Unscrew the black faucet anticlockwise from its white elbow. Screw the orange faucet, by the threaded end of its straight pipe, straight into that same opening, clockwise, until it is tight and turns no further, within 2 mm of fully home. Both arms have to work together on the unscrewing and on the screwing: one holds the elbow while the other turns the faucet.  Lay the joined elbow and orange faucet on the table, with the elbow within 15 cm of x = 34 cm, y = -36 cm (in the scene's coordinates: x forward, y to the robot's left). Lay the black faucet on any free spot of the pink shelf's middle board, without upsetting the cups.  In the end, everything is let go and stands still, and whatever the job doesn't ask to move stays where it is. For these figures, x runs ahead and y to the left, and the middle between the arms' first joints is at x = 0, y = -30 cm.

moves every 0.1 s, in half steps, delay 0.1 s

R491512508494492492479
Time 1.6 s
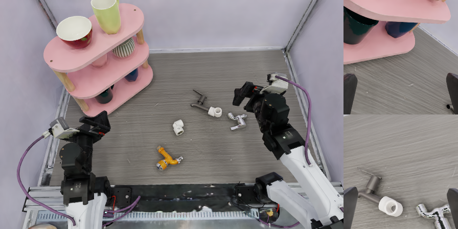C561 R560678373497524597597525497087 L423682352486502599579440512087

R482522512486484483479
R468540524477468469484
R456548531469456459500
R447542536469444453500
R447536536472438453500
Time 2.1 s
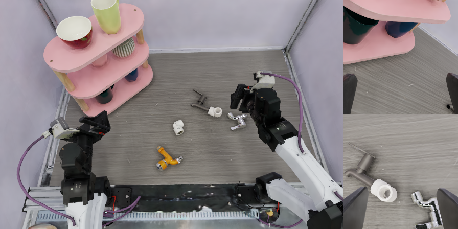C561 R555689376488540591599512508067 L423682352486502599579440512087

R447542530472434456500
R449542529474430459500
R448550528472426463500
R448558525473422468500
R448562522474420475500
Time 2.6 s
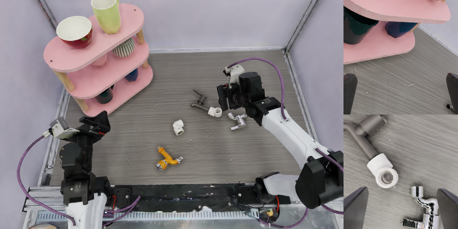C561 R546703382470566569590494544067 L423682352486502599579440512087

R448564519474418480500
R452556514477422488500
R455548511482428494500
R465530505487440500500
R473516504491452502500
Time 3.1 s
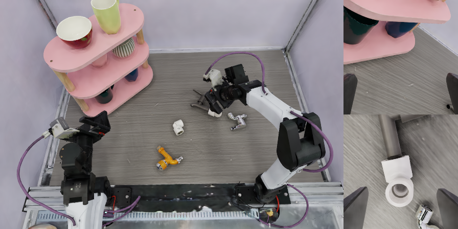C561 R537720384455581537562498578067 L423682352486502599579440512087

R481498505498468504500
R489486506501480504500
R494480505502488506500
R495478507502492506500
R496478511502494506500
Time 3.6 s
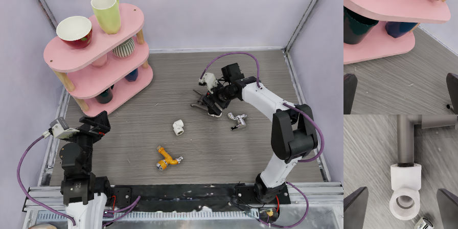C561 R535723384451583527549501587067 L423682352486502599579440512087

R496480511504496505500
R498482510504498505500
R498492504
hold
hold
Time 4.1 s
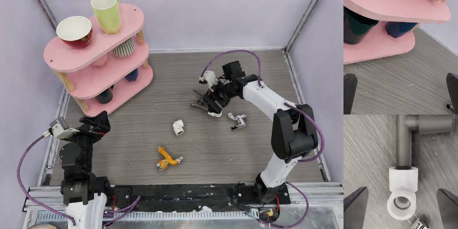C561 R535721385448581527548501588067 L423682352486502599579440512087

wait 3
R509522498
R516544494
R515564493
R512578490
R503576495
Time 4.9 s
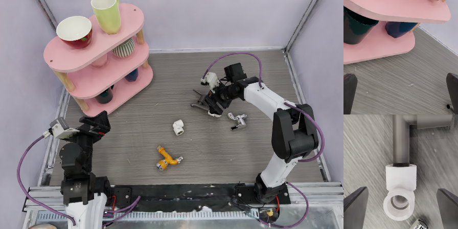C561 R537725384448581527548502588067 L423682352486502599579440512087

R500572500
R498566501
R500560500
R499544498
R500530497
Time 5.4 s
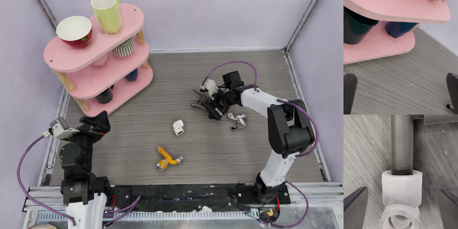C561 R537735384449582526548502588067 L423682352486502599579440512087

R500520497501502502487
R501518494500500500487
R502520490499500498491
R503520487
R503518487
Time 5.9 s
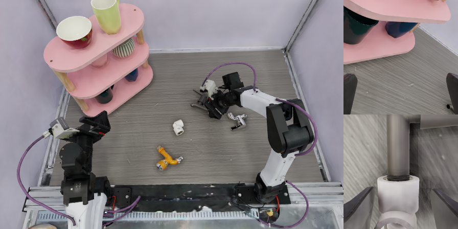C561 R537736385448581528548501588054 L423682352486502599579440512087

R502512493
R500506497500500500460
R498502501500500500460
R500500500500500500460
R500500500500500500464
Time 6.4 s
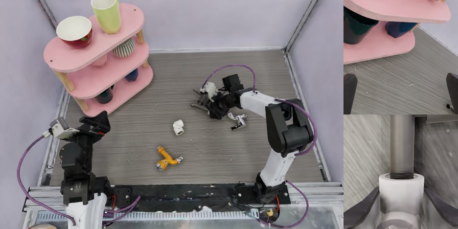C561 R537738384448581527548501588038 L423682352486502599579440512087

R500500500500500500463
R500500500500500500463
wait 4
R500476500 L513498500499508511460
R500450500 L525498502495516522460
R499418498 L545498502491530543470
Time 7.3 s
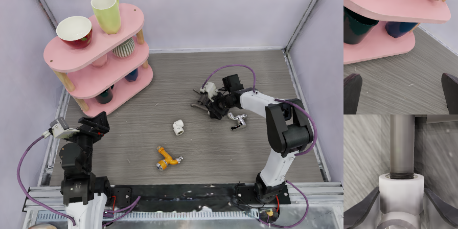C561 R537738384448581527548501588038 L423682352487502599579440512063

R497386500 L561494502490542557500
R478358502515484509490 L570484500493548570500
R460342505528468518490 L573472497497552575500
R433354498541446528490 L573470494502554578500
R413372489549428537490 L567472494505552579500
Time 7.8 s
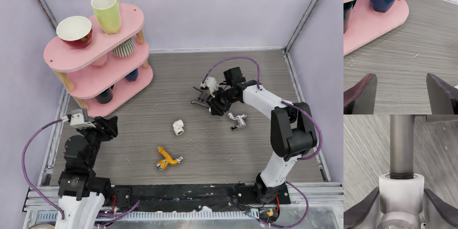C561 R536727383447581524543502590038 L436684353513511598594468491048

R401386480554418544490 L565472491512552578500
R393388474559414547490 L566470489517556577500
R395382470566414552490 L568468488520556574500
R397376463571414555490 L567466487524556573500
R405372457574418558490 L573466482527560571500
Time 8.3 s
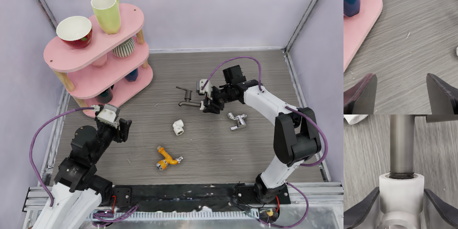C561 R523716380424564513504485599038 L450682352541522589589511456048

R409368453575420560490 L572466480532560567500
R421372451570430557490 L570464478535560565500
R431376451566436555490 L573462476538562562500
R446390456554448546490 L575460472540562558500
R456402459546458540490 L575460472540562555500
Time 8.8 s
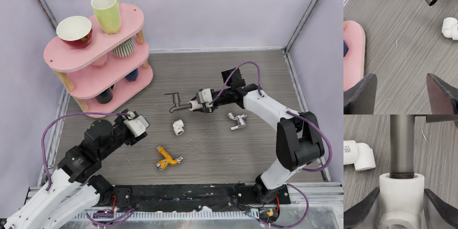C561 R511705374409541498477453585038 L466680348562532571554548431048

R469418469533470530490 L572472490534550545500
R477430472525478524490 L572482508529540533500
R484436477518484519490 L559492524521524519500
R488440479514486517490 L553486529517514504500
R488442479513488515490 L538468521516508494500
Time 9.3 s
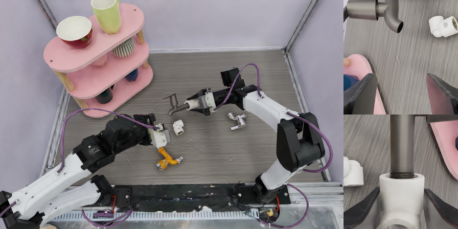C561 R508701373406533492472441576038 L479684348569545557518565426048

R488444479510488515490 L526452512517506486500
R489448480509490514490 L518452506515506487500
R491462486506492511490 L514456504512504490500
R493482495502496506490 L511460501511504491500
R497496503 L511462501510504490500
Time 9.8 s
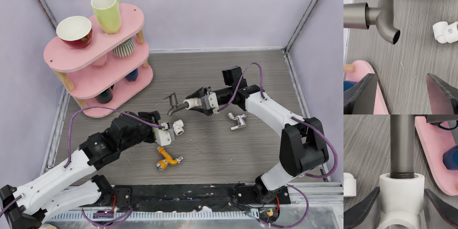C561 R506694370405527489473436571038 L481684350570544557517567428048

R499502506 L510464502510504490500
R499504506 L507468502508502491500
R499504506 L504474499505502493500
R499504506 L502484499
R499504506 L499496498
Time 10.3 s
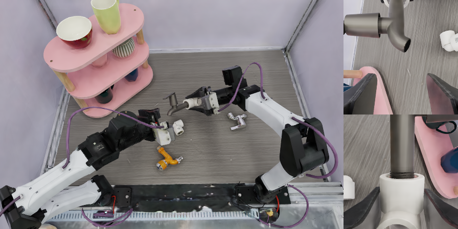C561 R506693370404527488473435571038 L483679350572538558519569430048

R499504506 L499506498
R501504504 L499508498
R501504504 L497508500
R499504506 L497508500
R501504504 L497508500
R501504504 L497508500
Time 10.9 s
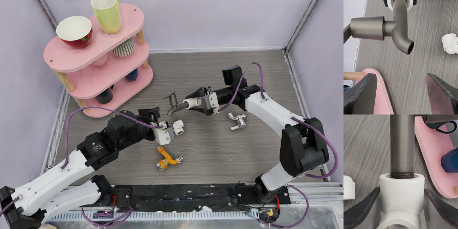C561 R506693370404527488473435571038 L483678350573537557519570431048

R501504504 L497508500
R501504504 L497508500
R501502502 L497508500
R501502502 L497508500
L499508498
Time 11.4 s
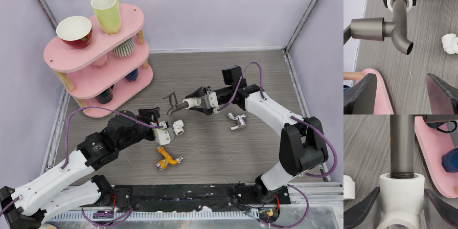C561 R506694370404527488473436572038 L483678350573537557519570431048

L499508498
L499508498
L497506500
L498506501
L500506500
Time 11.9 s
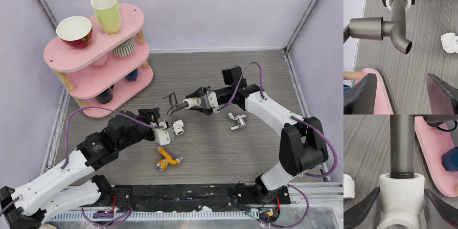C561 R506694370404527489473436572038 L483678350573538557519569430048

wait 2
L511512514502500499500
L527520527502502496500
L539526538502504496500
L550520542505504493500
L546504540508504491494
L544492534510504490494
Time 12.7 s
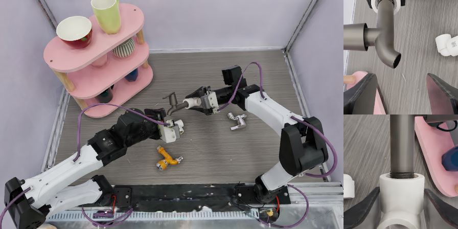C561 R506694370404527489473436572038 L487685354572542555516568428047

L532484523510502490493
L521482516508502491500
L512478511508500491500
L509482508506500492500
L508484506505500493500
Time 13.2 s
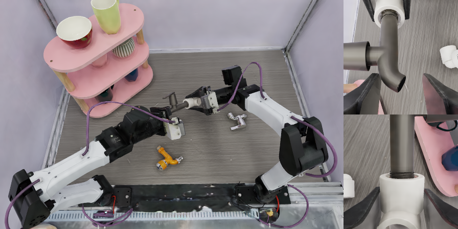C561 R506694370404527489473436572038 L491686357574539555517569429040

L508486506503500495500
L507490505
L505492503
L503494503
L501494502
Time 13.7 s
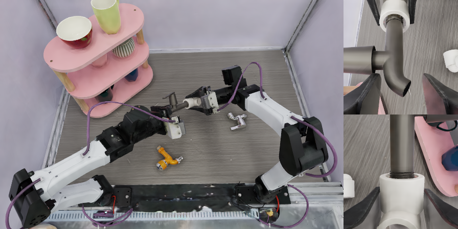C561 R506694370404527489473436572038 L492685357574537556518569430040

L500496500
L500498500500500500460
L500498500500500500460
L500498500500500500474
L500500500500502500476
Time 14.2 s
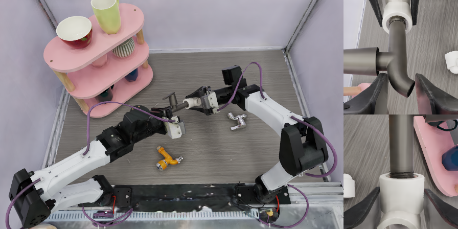C561 R506694370404527489473436572038 L492684358574536556519570431025

L500500500500502500476
L500500500500502500476
hold
hold
hold
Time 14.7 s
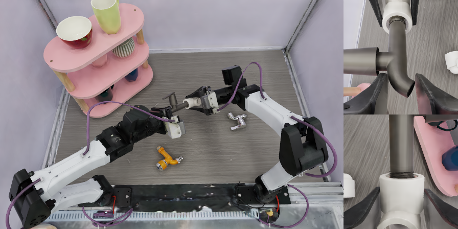C561 R506694370405527489473436572038 L492684358575536556519569430025

hold
L499502496491496495490
L499504493480494488490
L501504492464486478490
L501502492449480467490
L501502492435472455490
L502502490426468447490
L504500492419464442490
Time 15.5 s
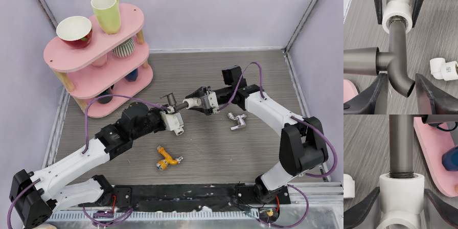C561 R506694370404527489473436572038 L492684358575535556534551421025

L504498492415462438490
L505496493413462435490
L505494493411462433490
L503494495417462436490
L502494496421462441490
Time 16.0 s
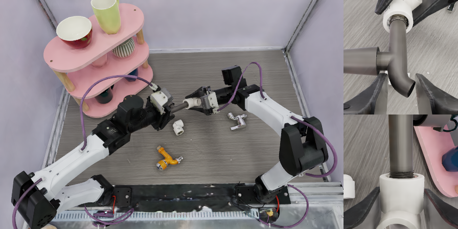C561 R506694370404527488473436572038 L492684358575534556561497421025

L503494495431468448490
L505492496439472454490
L505494496458480467490
L505494496472488479490
L505494496484494487490
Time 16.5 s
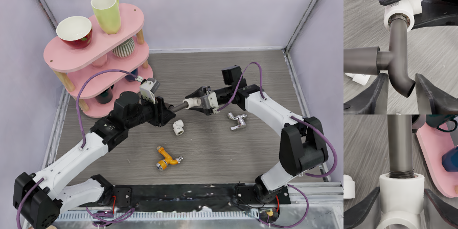C561 R506694370404527488473436572038 L491684357574535557567456441025

L505496496491496492490
L505496496493498495490
L505496496495498494490
L503496497
L502496499
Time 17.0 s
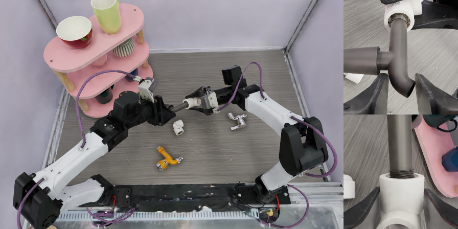C561 R506694370404527488473436572038 L491684357574535558567450445025

L502496499
L502496499
L502496499
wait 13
L489494493
L476488483
L459480469
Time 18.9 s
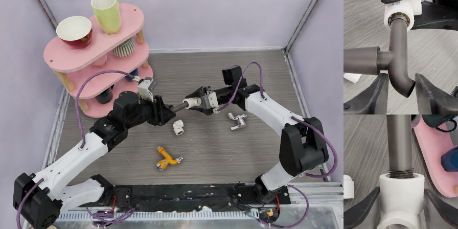C561 R506693370404527488473435571038 L491684357574535558567449446025

R501504502 L442474457
R501506502 L426476476508488509490
R501508502 L409494502511470520490
R500508500 L405516545518450532490
R500508500 L400528580525432539490
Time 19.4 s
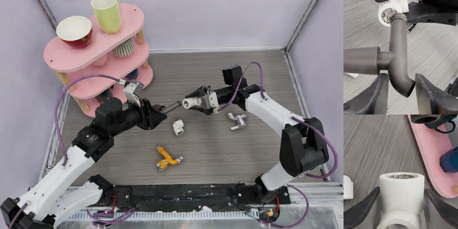C561 R506693370404527488473435571038 L483675351573527563567451443025

R500506500 L390528596528416544490
R501506502 L378520597532408546490
R501506502 L369498587536404543490
R500506500 L359484577537400542490
R500506500 L350476556535396539490
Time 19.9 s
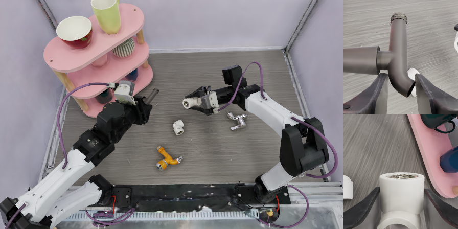C561 R506693370404527488473435571038 L467677363535525590592475471025

R500506500 L346474536532396539490
R501506502 L351476511524398535490
R500506500 L356478494518400532490
R500506500 L370484480513410528490
R500506500 L381490471509416526490
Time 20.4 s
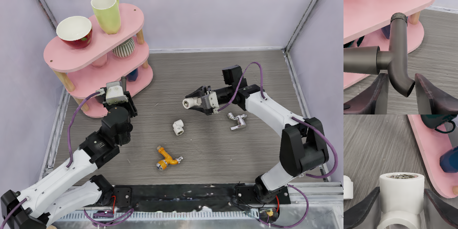C561 R506693370404527488473435571038 L447672368484509598598491517025

R501506502 L401498470503432523490
R501504502 L419502474499444521490
L442508480494460518490
L459512485491472518490
L471516490488480517490
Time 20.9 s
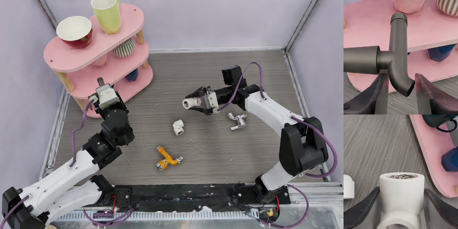C561 R506694370404527488473435571038 L435668364455501589589493545025

L478518492487486516490
L482520494487488516490
L483522496486490517490
L486522496487492516490
L487518497487494513490
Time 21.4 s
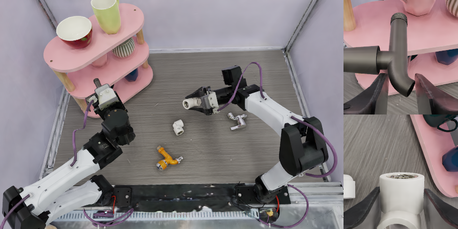C561 R506694370404527488473436572038 L434668364451500587587495549025

L490514498492496509490
L493508498494498505490
hold
hold
hold
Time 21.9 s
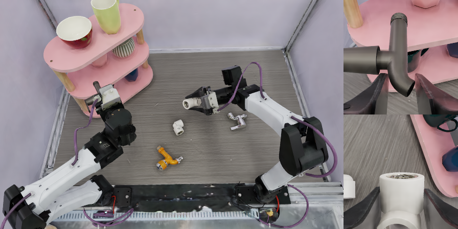C561 R506694370404527488473436572038 L432671363449502586586503550024

L501494502
L501492502505500496490
L503492500505500496490
L503492500505500496490
L503492500505500496490
L501494502
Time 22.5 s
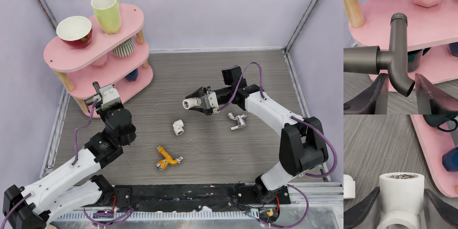C561 R506694370404527488473436572038 L432671363449502586586504551024

L501496502
hold
hold
hold
hold
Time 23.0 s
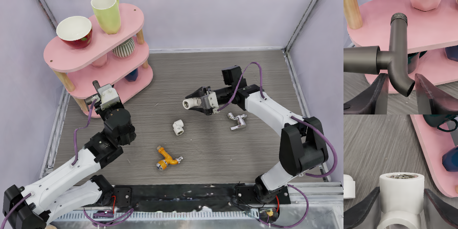C561 R506694370404527488473436572038 L432670363449501586586500551024

hold
hold
L490510516
L480518532
L468524549
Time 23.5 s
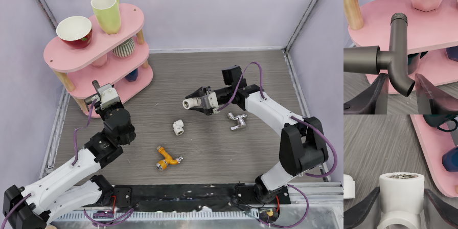C561 R506694370404527488473436572038 L431670364448501585585501552024

L471530560
L478528565500510500490
L483524568503512497490
L485520570505514496490
L483518571505514496490
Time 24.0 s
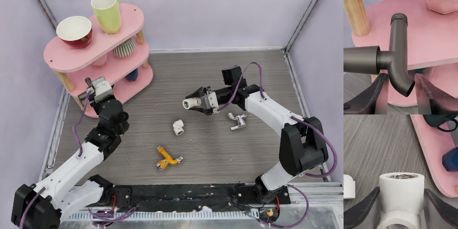C561 R506694370404527488473436572038 L422677373444503583583504556024

L482516569506514495490
L482514569507512496490
L485514564507512496490
L488514561509512495490
L491512552512512495490
